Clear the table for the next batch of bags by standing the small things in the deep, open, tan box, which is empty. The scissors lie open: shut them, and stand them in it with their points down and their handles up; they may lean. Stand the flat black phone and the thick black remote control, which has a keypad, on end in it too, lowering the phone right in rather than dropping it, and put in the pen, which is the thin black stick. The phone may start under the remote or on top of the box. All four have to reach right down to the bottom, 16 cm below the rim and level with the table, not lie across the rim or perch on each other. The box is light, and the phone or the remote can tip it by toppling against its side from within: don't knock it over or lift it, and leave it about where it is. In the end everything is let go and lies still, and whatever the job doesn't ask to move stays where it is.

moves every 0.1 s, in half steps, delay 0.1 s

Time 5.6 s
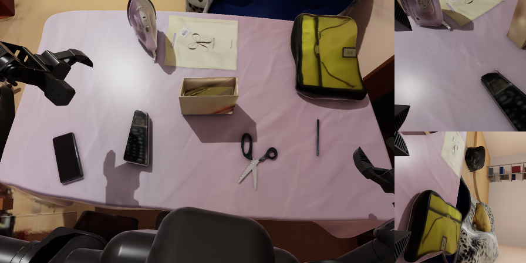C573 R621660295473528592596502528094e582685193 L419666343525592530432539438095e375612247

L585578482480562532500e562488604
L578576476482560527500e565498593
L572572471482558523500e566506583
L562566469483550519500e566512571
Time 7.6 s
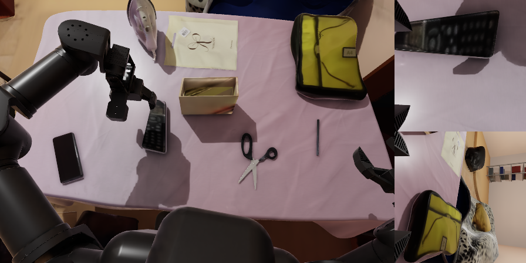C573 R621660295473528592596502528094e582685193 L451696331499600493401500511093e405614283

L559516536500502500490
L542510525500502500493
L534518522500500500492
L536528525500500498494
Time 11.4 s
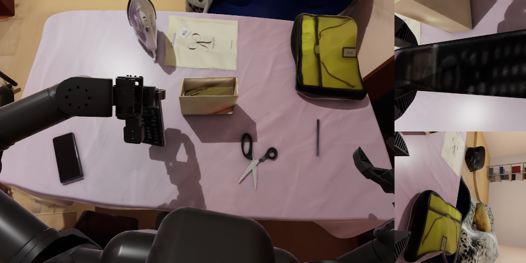C573 R621660295473528592596502528094e582685193 L464677339507585553401502511056e387615268

L516396503536496493490
L526398500536496493490
L534398499535498491490
L540400499535498491490
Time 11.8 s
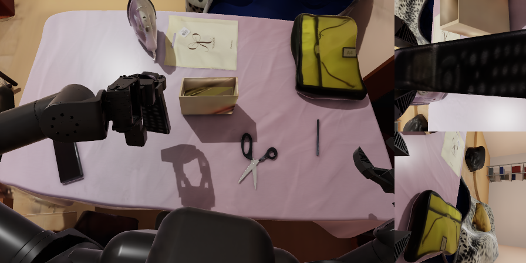C573 R621660295473528592596502528094e582685193 L469656341509568573400504509056e384612265

L542400499536496493490
L550404498536498493490
L552408502535498491490
L555420508533496491490
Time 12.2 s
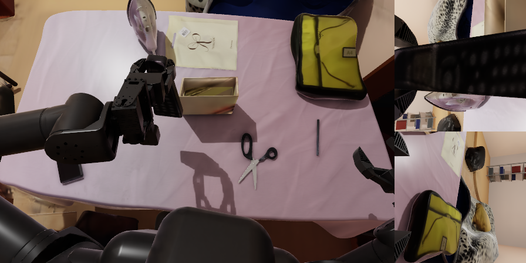C573 R621660295473528592596502528094e582685193 L477635341510546588401508507056e388610268

L559430510534496493490
L559456514532494496490
L551480516526492498490
L541496513516494499490
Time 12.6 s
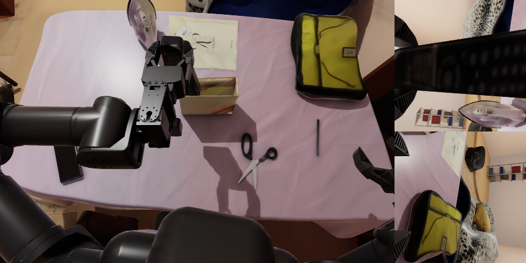C573 R621660295473528592596502528094e582685193 L489621344507522597401510505056e397610278

L531508510512494499490
L523516506510494499490
L520522504508494501490
L516516505506494502490
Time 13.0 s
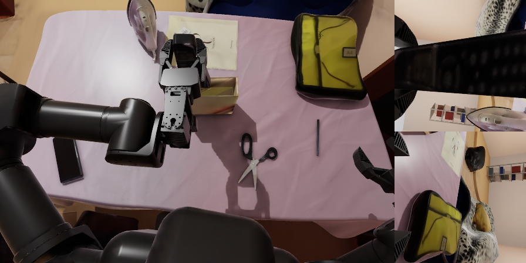C573 R621660295473528592596502528094e582685193 L495622346503512599401511502056e406612284

L514514505504496502490e521500512
L510510503
L508508503504498500490
L506506504506498500490
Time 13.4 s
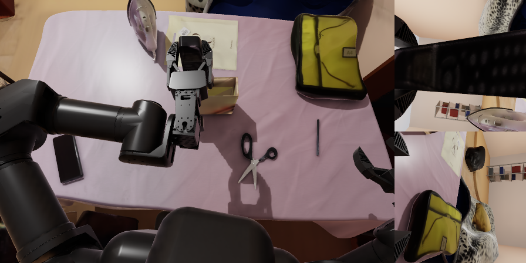C573 R621660295473528592596502528094e582685193 L498624347501509600400510500056e411613287

L506510504504496502490
L506510502
L506506502
hold
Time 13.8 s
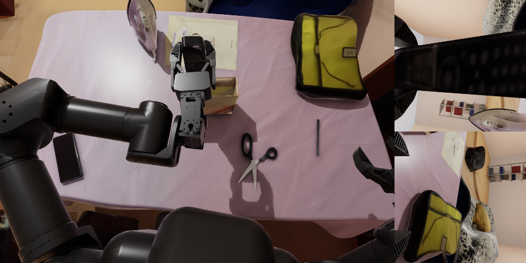C573 R621660295473528592596502528094e582685193 L499625347499506600400509499056e413615288

hold
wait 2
L498524500
L500544498
L500568498
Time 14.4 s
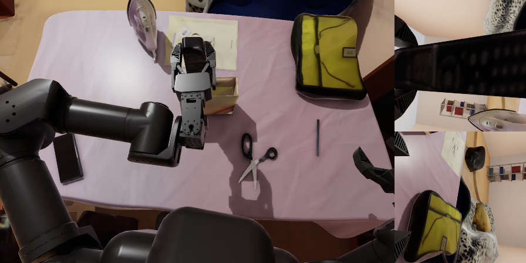C573 R621660295473528592596502528094e582685193 L499627347499506600401510498056e414616288

L500576500
L498566502
L500564502
L500568502e501556492
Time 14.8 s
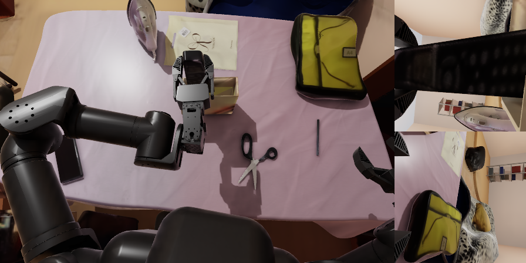C573 R621660295473528592596502528094e582685193 L499640347499506600400510498056e414624288

L498578502e499562488
L496580504
L496578506
L498576502
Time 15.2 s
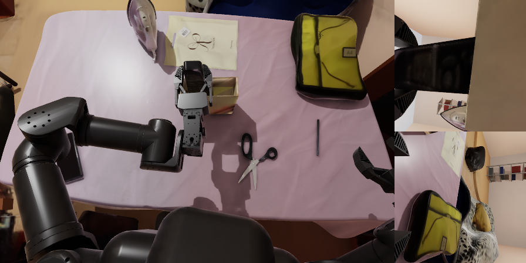C573 R621660295473528592596502528094e582685193 L499654348499506600401510498056e415634286

L498570502
L500564502e503550482
L500546500e499544482
L498530500
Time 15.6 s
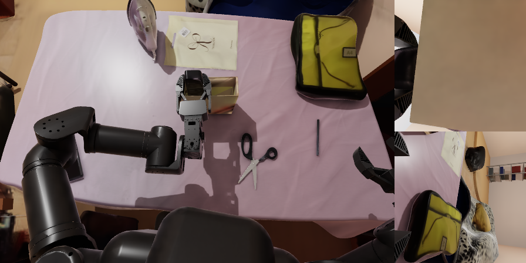C573 R621660295473528592596502528094e582685193 L499667348499506600400509498056e416642284

L500508502502500498517
L500502500502500498517
L500502500500502500515
L500502500500502500507
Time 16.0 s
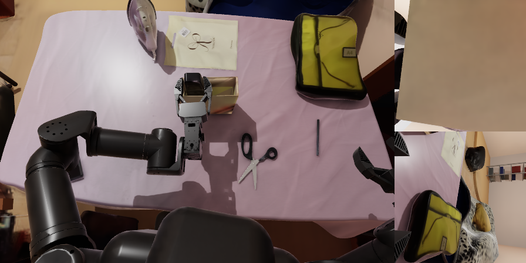C573 R621660295473528592596502528094e582685193 L499669349499505600401510498068e416645283

hold
hold
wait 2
L501464486
L500426474
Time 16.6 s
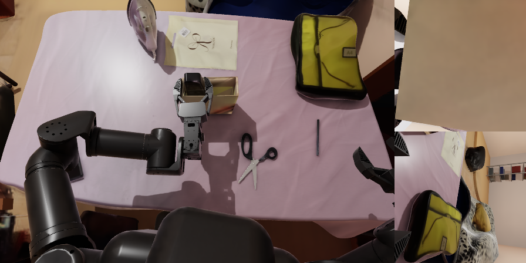C573 R621660295473528592596502528094e582685193 L498669348499506600401510499071e414644282

L464412473502500500523
L422426476502500500523
L418424480500500500518e412462456
L439410483500500500508e427460459
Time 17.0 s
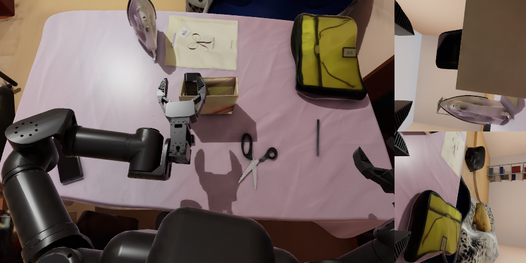C573 R621660295473528592596502528094e582685193 L489654343499506600400509498090e405637280

L469436490
L492472499
hold
hold
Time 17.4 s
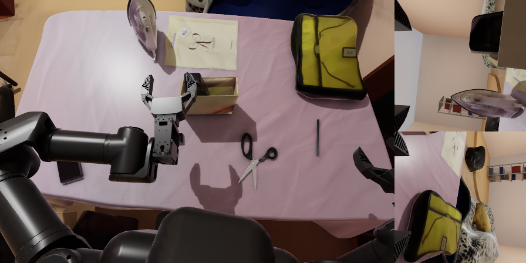C573 R621660295473528592596502528094e582685193 L483645341499506600400510498095e397632276

hold
L494504506498500502500e498498498
L482520521495496512500e494492496
L457540543492492525500e490484497
L430562561487488537500e485474493
L397578574479482546500e481468489
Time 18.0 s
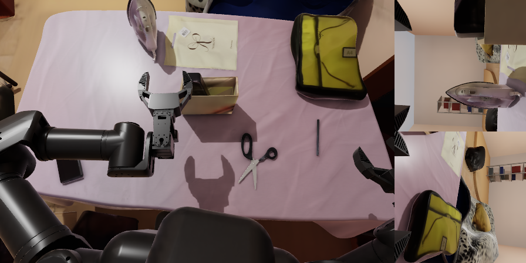C573 R621660295473528592596502528094e582685193 L477651347495511599400497495095e395630275

L364590580470478548500e479464488
L327596575461472547500e475462482
L292596558455468543500e472460476
L268594530447466536500e470460470
